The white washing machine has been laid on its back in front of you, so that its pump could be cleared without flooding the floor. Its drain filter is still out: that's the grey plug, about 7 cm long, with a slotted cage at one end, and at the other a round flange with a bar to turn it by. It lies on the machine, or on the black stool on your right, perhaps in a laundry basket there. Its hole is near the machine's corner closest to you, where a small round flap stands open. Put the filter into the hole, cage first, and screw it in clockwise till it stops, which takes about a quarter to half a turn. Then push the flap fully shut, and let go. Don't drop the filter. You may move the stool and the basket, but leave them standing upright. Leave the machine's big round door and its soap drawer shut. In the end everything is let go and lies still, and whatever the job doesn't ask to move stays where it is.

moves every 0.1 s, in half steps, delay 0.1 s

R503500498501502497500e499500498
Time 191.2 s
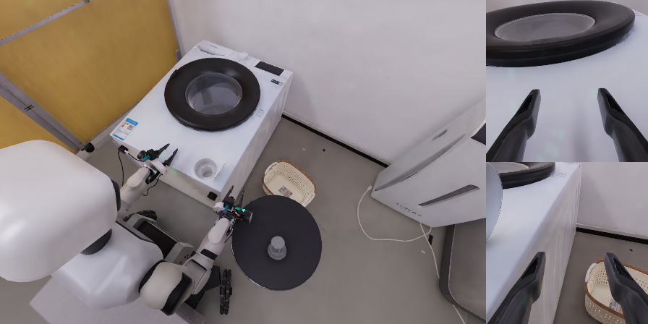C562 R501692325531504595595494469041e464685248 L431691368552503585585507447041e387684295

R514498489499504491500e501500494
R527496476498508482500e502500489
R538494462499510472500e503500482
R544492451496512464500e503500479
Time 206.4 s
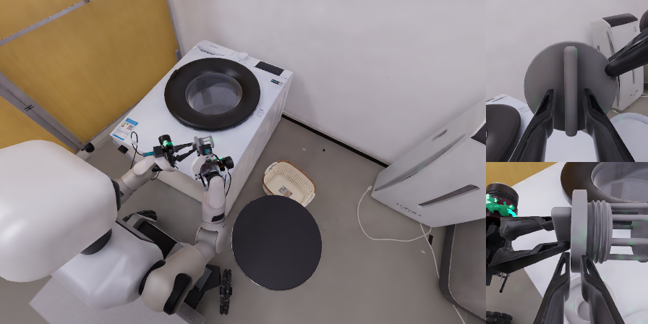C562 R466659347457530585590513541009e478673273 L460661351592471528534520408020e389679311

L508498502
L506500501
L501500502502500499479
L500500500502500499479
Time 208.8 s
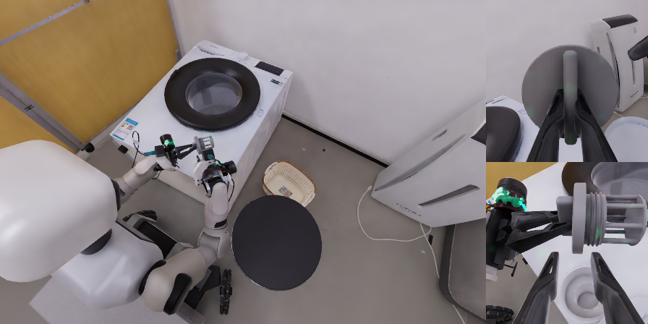C562 R469657341457530585590513541017e481673271 L461661351592471527534520408008e390679311

R555442505502520499489e533468515
R555444505499520498500
R531466504500512500500
R510490501
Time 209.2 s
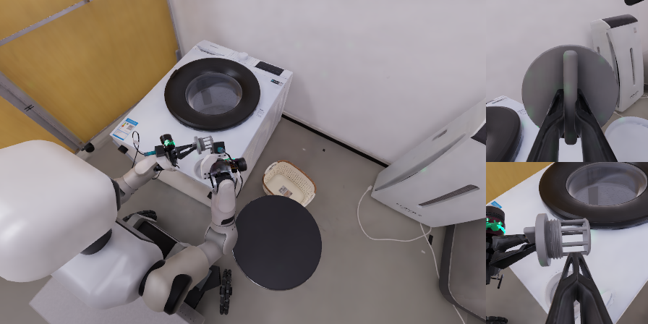C562 R479647342468531590595513529000e486668273 L461661351592471527534520408008e390679311

hold
hold
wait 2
L501500502e501500502
L505504504496498505493e504498502
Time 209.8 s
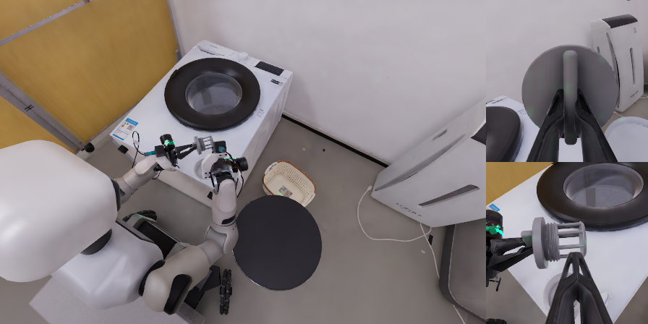C562 R479646342469530590595513529000e486668274 L461661351592471527534520408008e390679312

L511510507493498511493e506496506
L518514510491498515493e510494508
L522520512488496519493e514492510
L523524514486496523493e515492512
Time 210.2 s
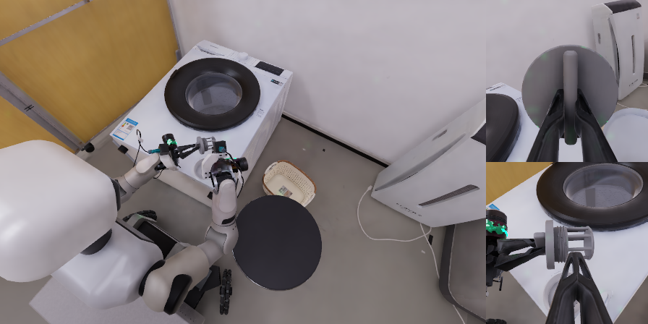C562 R480646342469530590595513528000e486668274 L464664353593481531534519408008e392678313

L525530513485496529493e517490513
L525532513483496532493e519488514
L524534511479496534493e520486516
L521536508480496536493e521484515
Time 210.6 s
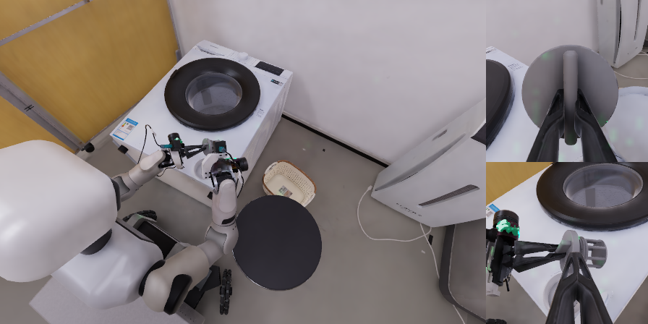C562 R480646342469530590595513528000e486668274 L469671356594507535533514407008e395676315

L517536504480496539493e521484515
L512536500479496542493e521482515
L508534497479498542493e521480515
L503534493479498542493e521480515
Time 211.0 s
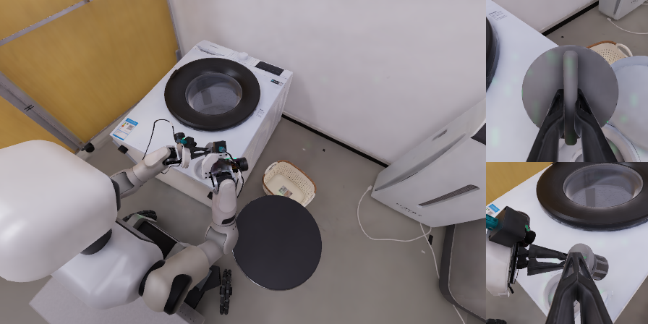C562 R480646342469530590595513528000e486668274 L472679356585540534533509406008e399673318

L497530492482498542493e520480513
L493526488482500542493e520480513
L489520486482500540493e519480512
L487516487485500536493e516482511
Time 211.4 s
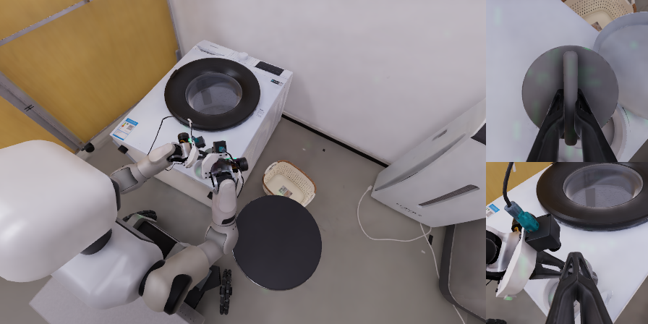C562 R480646342469530590595513528000e486668274 L471686354568569526531506405008e404669321

L484512486485500533493e515482509
L483508487487498532493e514484508
L485506488488498526493e513486506
L488504489491500520493e509488504
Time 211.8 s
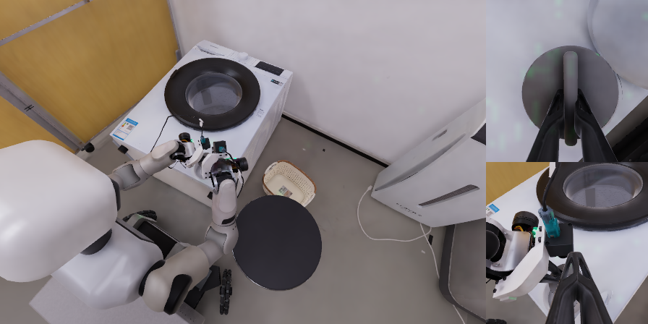C562 R480646342469530590595513528000e486668274 L467689352549585519531503405008e406665323

L490502492494500516493e507492503
L495500496496500509493e504494502
Le501498502
hold
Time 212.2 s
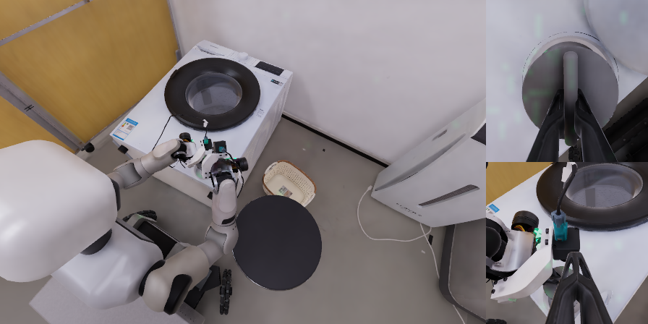C562 R480646342469530590595513528000e486668274 L466689350541590515530503405008e408664323

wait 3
L498516501e498504497
L498546501e496512490
L497554499e495516489
L496530498e497508495
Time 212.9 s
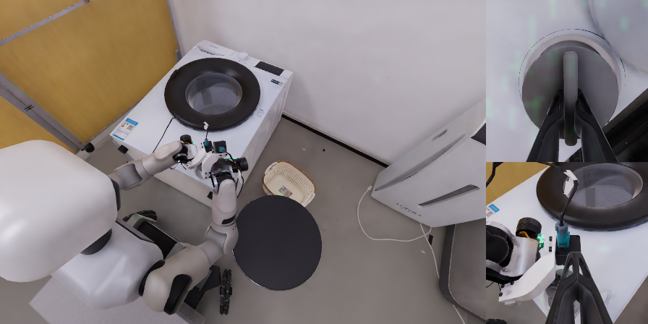C562 R480646342469530590595513528000e486668274 L466693351541590516531503405008e408665323

L499506498
hold
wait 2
L500512500501498497493
L500522500
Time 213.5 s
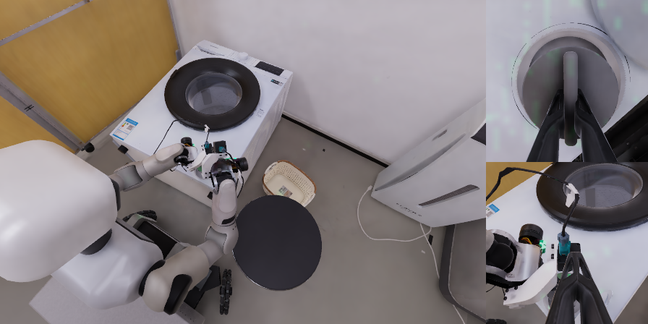C562 R480646342469530590595513528000e486668274 L465697350540590515531502405008e407666322

L498528501
L500524500
L500520500
L500518500
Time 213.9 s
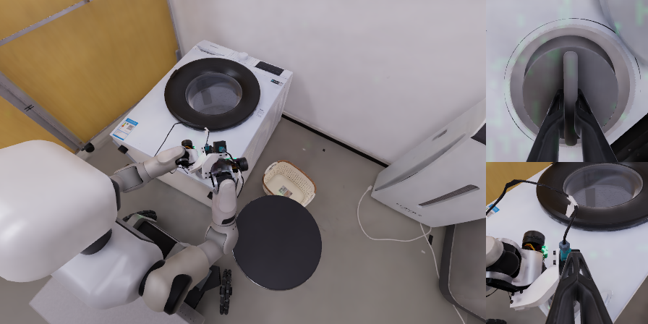C562 R480646342469530590595513528000e486668274 L465702351541590516532502405008e407667321

L500516500
L499514498e500494507
L501514497e498494508
L498512504
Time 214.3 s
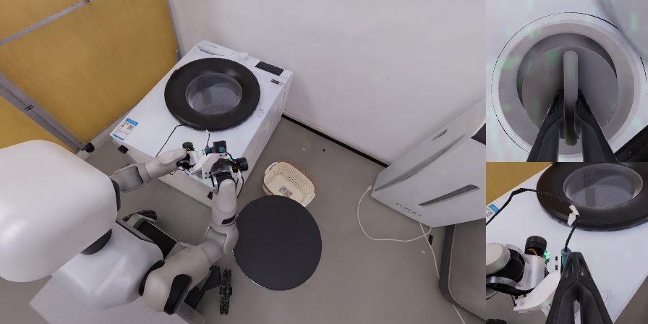C562 R480646342469530590595513528000e486668274 L465705350541590515531502405007e408666321

L499510503
L500510500
L502508499
L502508499
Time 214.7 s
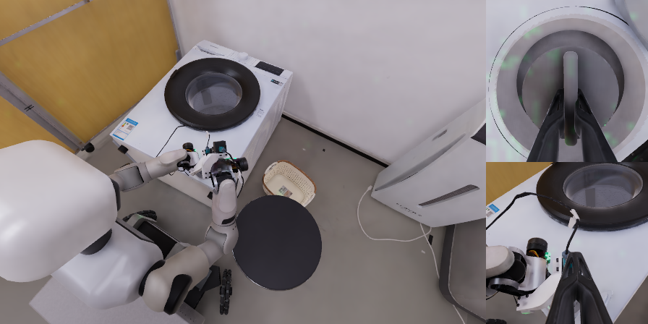C562 R480646342469530590595513528000e486668274 L465707351541590516532502405007e408666321

L502508499
L502506499
L500506500
L500506500
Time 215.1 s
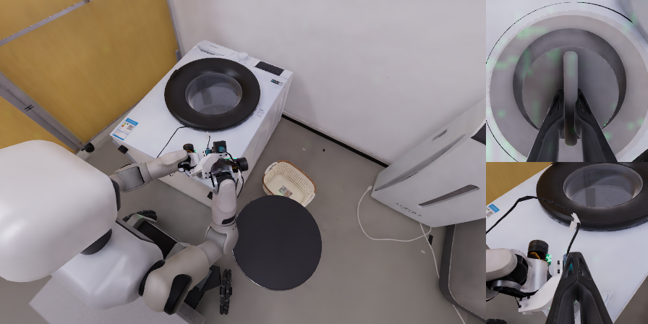C562 R480646342469530590595513528000e486668274 L465709351541590516532502405007e408666321

L500508500
L502508499
L500504500501500502514
Le500492507
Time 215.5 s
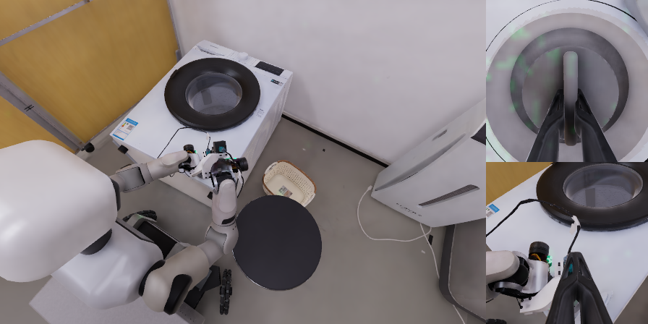C562 R480646342469530590595513528000e486668274 L465710351541590516532502405008e409666321

Le500492507
L499498503500502500491
L501500502500500500491
L500502500500500500495
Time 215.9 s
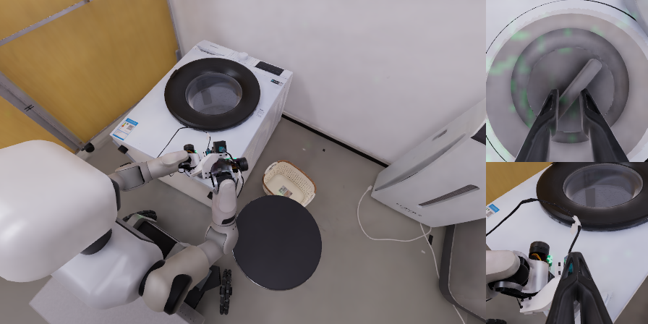C562 R480646342469530590595513528000e486668274 L465710351541590516531502405016e409665322

hold
hold
hold
L498504501503510505500
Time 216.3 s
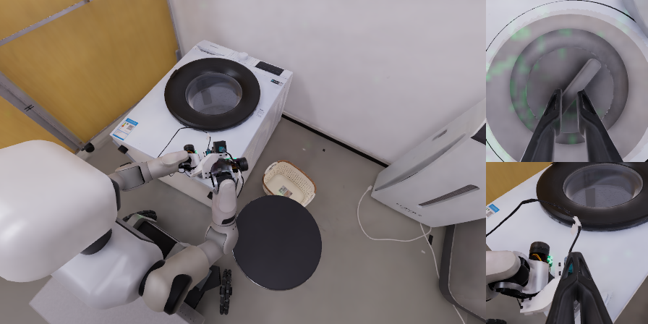C562 R480646342469530590595513528000e486668274 L465710351541590516531502405012e409665322

L498506501506522510500
L497508499506518510500
L496506500510520508500
L496506500513530509500
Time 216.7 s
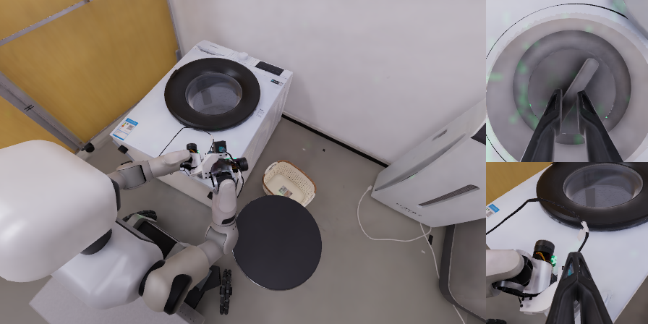C562 R480646342469530590595513528000e486668274 L466710351540591514518507402012e410663322

L494506499514532508500
L493506500514530508500
L493506500513532509500
L494506502514532510500
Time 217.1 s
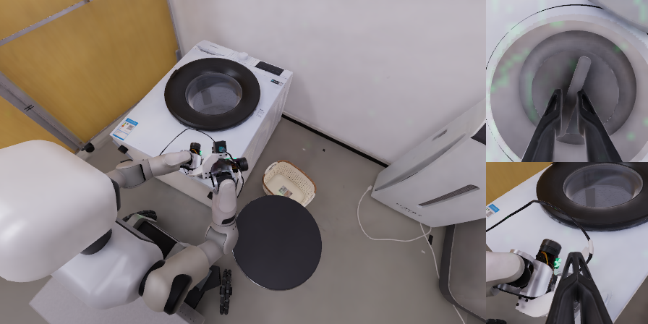C562 R480646342469530590595513528000e486668274 L466710350539591514495518402011e410662323

L501498502515532505500
L502498499514532503500
L500498500508518502500
L500498500503506501500
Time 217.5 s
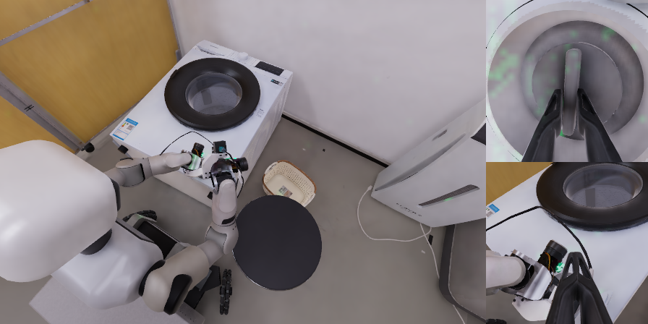C562 R480646342469530590595513528000e486668274 L465711350538591514473526407011e410661324

hold
hold
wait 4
L501502502503504501500
L501506502504508502500
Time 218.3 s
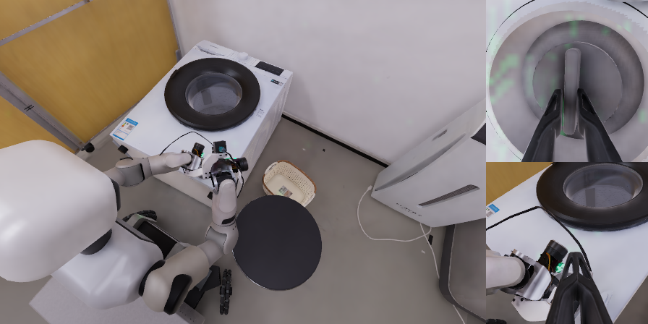C562 R480646342469530590595513528000e486668274 L465711350538591514472526408011e410661324

L502506499504508502500
L502502499512530504500
L500502500520550509500
L498500504524556511500
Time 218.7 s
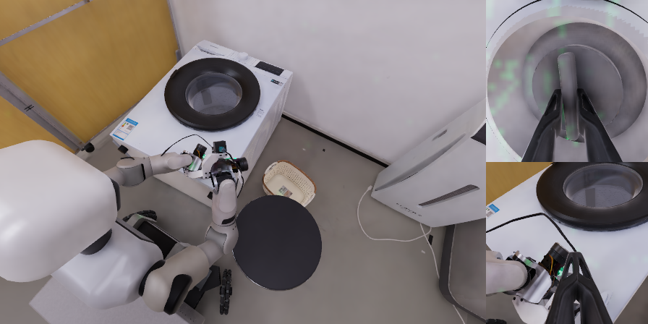C562 R480646342469530590595513528000e486668274 L465711350538591514455532416011e411660324

L498500501524556508500
L498500501524556508500
L498500501524556511500e510474508
L498500504524556511500e513474506
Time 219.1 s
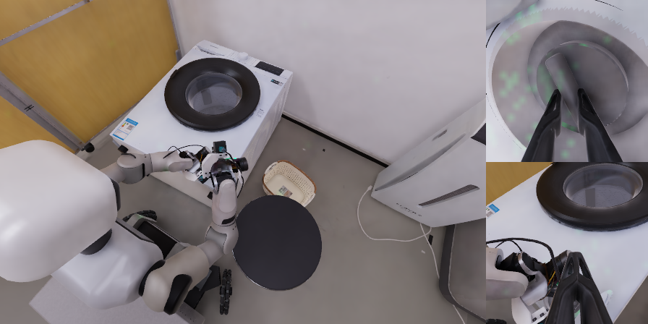C562 R480646342469530590595513528000e486668274 L465712350539591514427540444011e412658325

L498500504525558510500
L499500503525556510500
L499500503527556509500
L499500503527556509500
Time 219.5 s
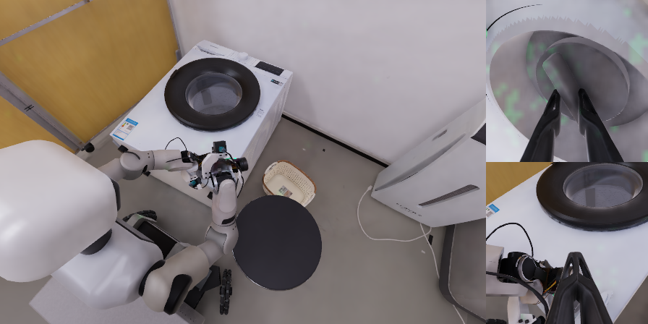C562 R480646342469530590595513528000e486668274 L465712350539591513409540492012e414654326

L499500503525556510500
L499498503520546509500
L499498503516538506500
L499498503516536506500
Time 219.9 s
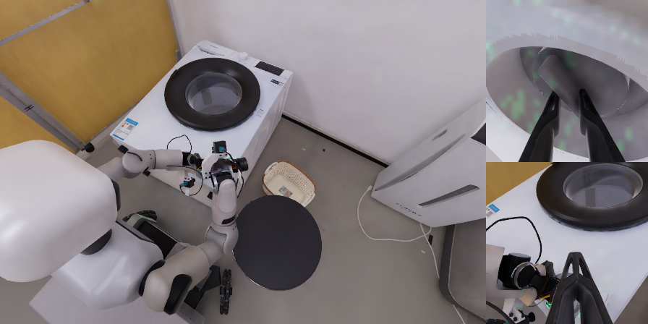C562 R480646342469530590595513528000e486668274 L464712350538591514410533528013e415652326

L499498503516534506500
L499500503516534506500
L501500502516534506500
L501500502517534504500
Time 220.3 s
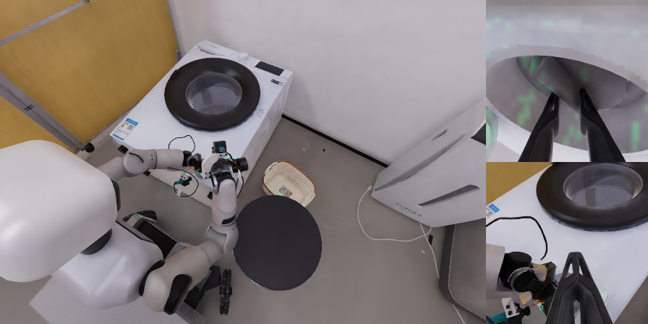C562 R480646342469530590595513528000e486668274 L464712350538592513421524557014e416651325

L501498502515534505500
L499498503516536506509
L500500500500500500500
L500500500500500500500
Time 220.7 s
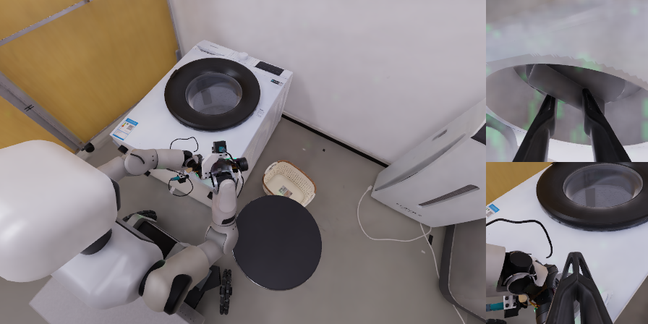C562 R480646342469530590595513528000e486668274 L464712351538591514434517573018e417650325

L500500500503508501500
L500500500504506502500
hold
hold
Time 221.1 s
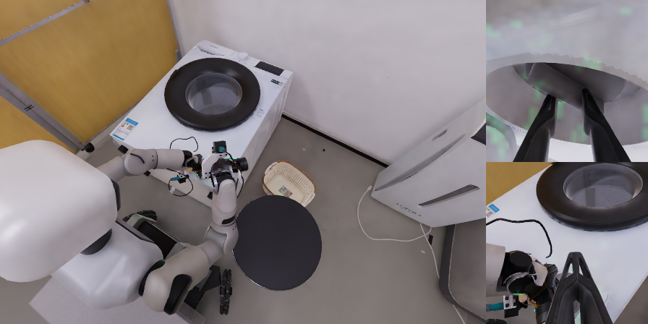C562 R480646342469530590595513528000e486668274 L464712351539591514435517574017e417650325

L500500500488472496514
L500500500476442492510
L481460496482462495500
L461420491494492499500
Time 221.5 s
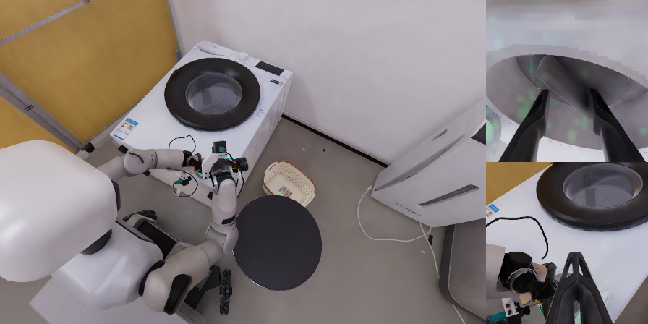C562 R480646342469530590595513528000e486668274 L464711350538592513421525555028e415649327

L444394502e417398560
L434396508e416408539
L434406516
L434414516
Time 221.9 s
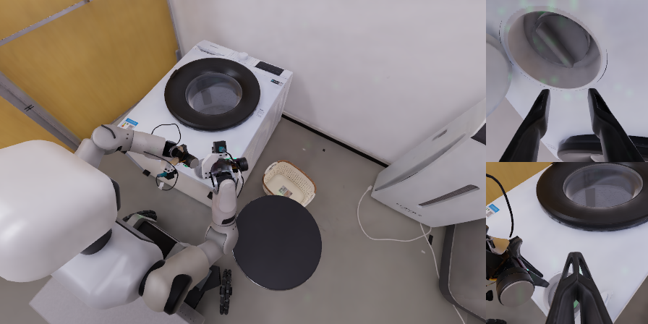C562 R480646342469530590595513528000e486668274 L452692350538592513420526554028e400631336

L432414517
L434414518
L463448512
L490484504
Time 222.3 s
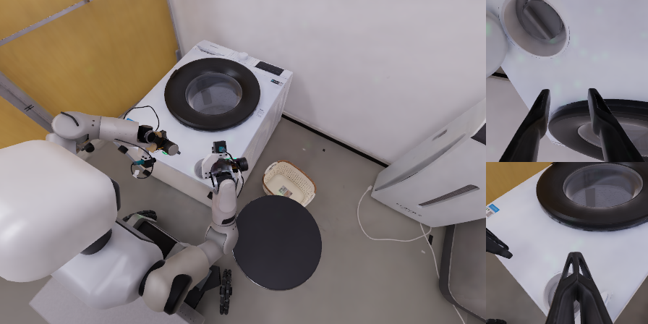C562 R480646342469530590595513528000e486668274 L439676353538591513420526554028e386620336

L497500499
hold
hold
R515554505487506494500e501510487
R547676499454518477500e504530455
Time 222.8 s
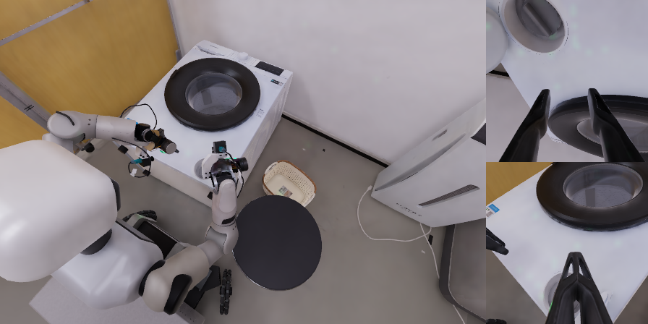C562 R480648343470532590595513527000e486669272 L439675353538591513420526554028e384619336

R563770465430522461500e503542427
R546730442439512468500e502534435
R517606463470502486500e500514469
R504522491493500497500
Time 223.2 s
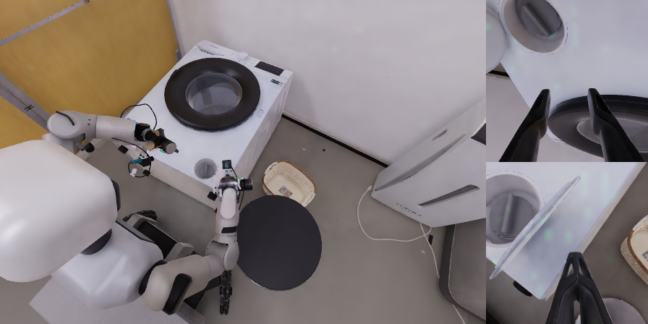C562 R490689336490567574599499514000e487674262 L439675353538591513420526554028e384619336

hold
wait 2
R490502506
R480504513
R478502514
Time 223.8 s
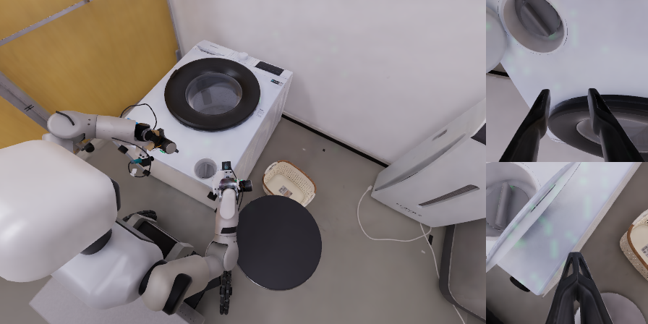C562 R489691336491568573599499514000e486675262 L439675353538591513420526554028e384619336

R478502514
R476504515
R480504513
R480502513
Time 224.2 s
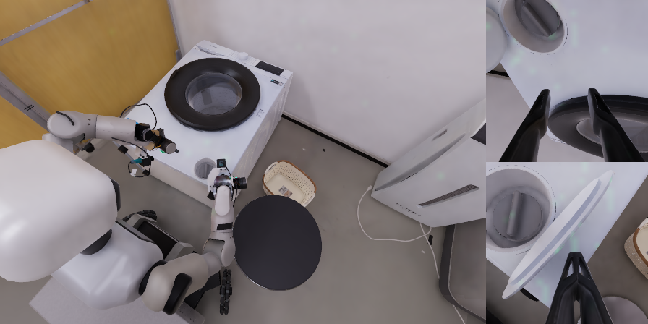C562 R485692339491568573599499514000e484675264 L439675353538591513420526554028e384619336

R476504515
R478502514
R478502514
R475502516
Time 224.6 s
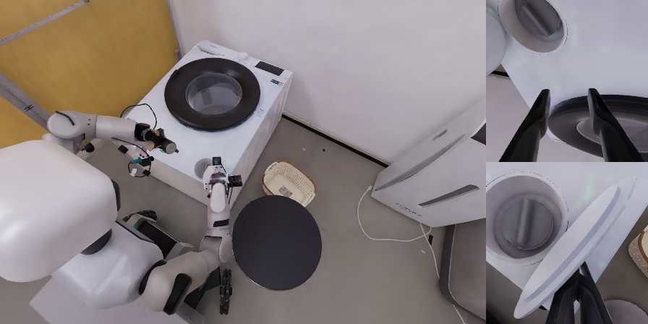C562 R481693341491568573599499514000e482675266 L439675353538591513420526554028e384619336

R477502512
R477500512
R475500513
R477500512
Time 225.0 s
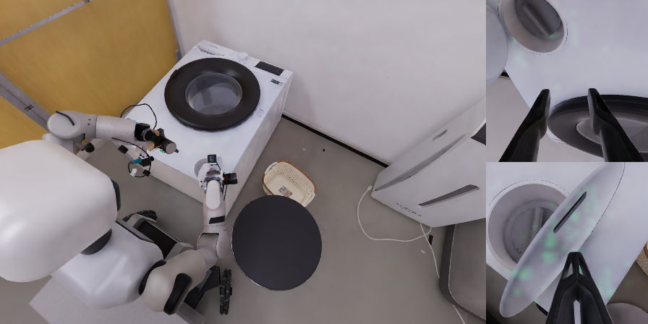C562 R476693344491568572599499514000e479675269 L439675353538591513420526554028e384619336

R479502511
R475504513
R477502512
R479504511
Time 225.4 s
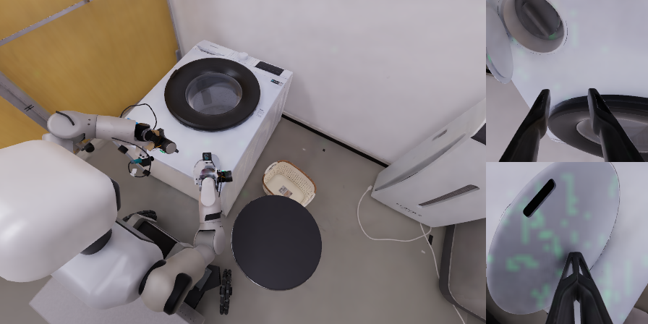C562 R472694346491568572599499514000e477675271 L439675353538591513420526554028e384619336

R477508512
R479508511e500492512
R480508513e502492511
R483512511
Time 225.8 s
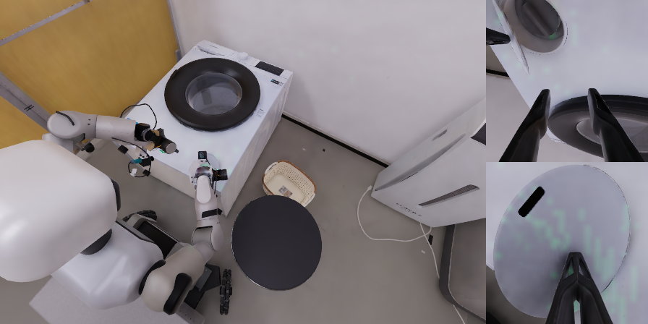C562 R468695348490568573599500514000e475675273 L439675353538591513420526554028e384619336

R480510510
R482512509
R480514510
R482512509
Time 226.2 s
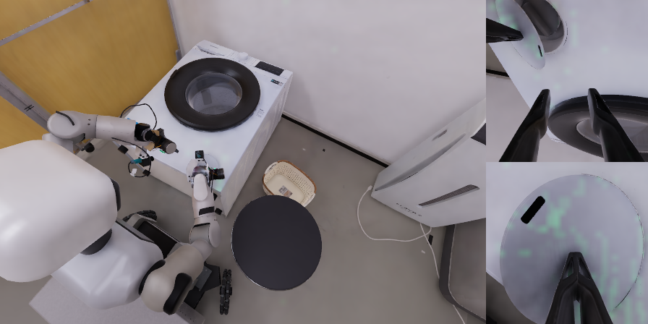C562 R464699350491568573599499514000e474674275 L439675353538591513420526554028e384619336

R483514511e500490512
R483518511e500490514
R490516506
R489518505
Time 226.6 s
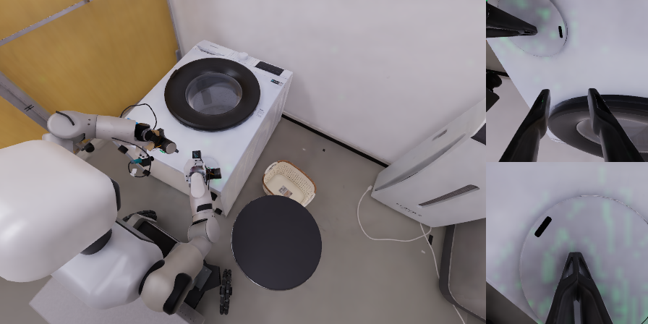C562 R461702352491568573599499514000e472672277 L439675353538591513420526554028e384619336

R493524504
R495518503
R497506502
hold
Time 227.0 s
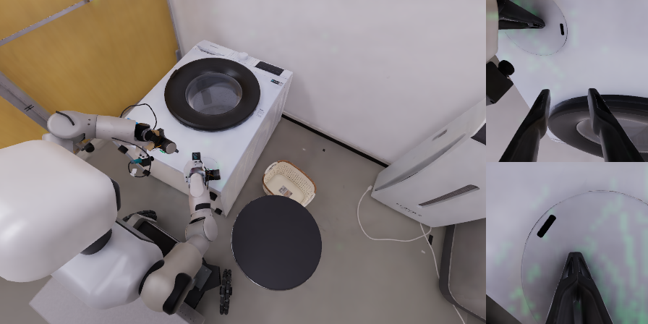C562 R460706353491568573599499513000e471672278 L439675353538591513420526554028e384619336

R502464480500498500540
R508428460500498500540
R518418450503500501531e562502463
R521418451503500501511e559492470
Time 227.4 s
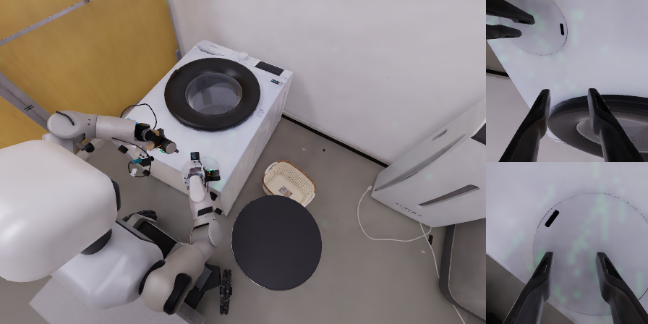C562 R461696347490568572599499514035e475674274 L439675353538591513420526554028e384619336

R513452473
R504484495
hold
hold
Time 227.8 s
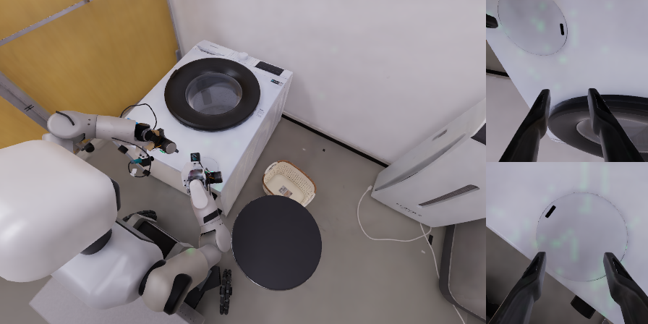C562 R464688342490568573599499515040e482673271 L439675353538591513420526554028e384619336

hold
hold
hold
hold
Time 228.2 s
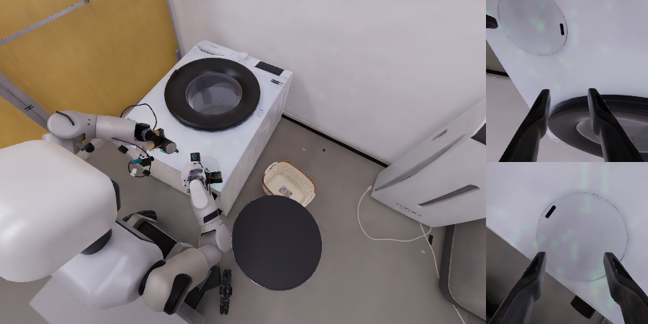C562 R464688343490568573599499515040e482673271 L439675353538591513420526554028e384619336

hold
hold
hold
hold
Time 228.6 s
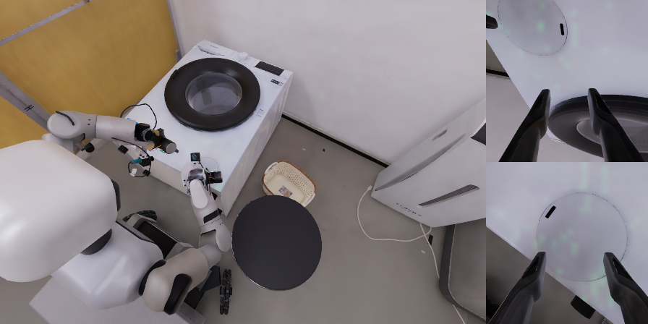C562 R464688343490568573599499515040e482673271 L439675353538591513420526554028e384619336

hold
hold
hold
hold
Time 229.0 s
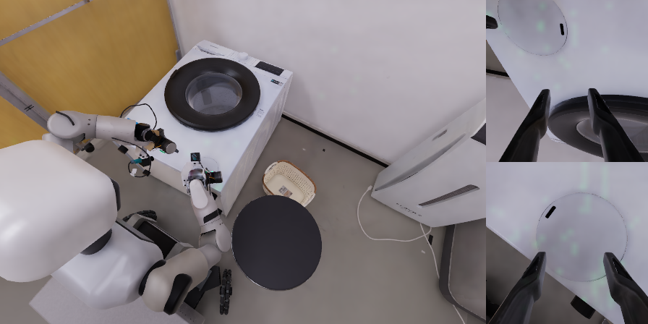C562 R464688343490568573599499515040e482673271 L439675353538591513420526554028e384619336

done
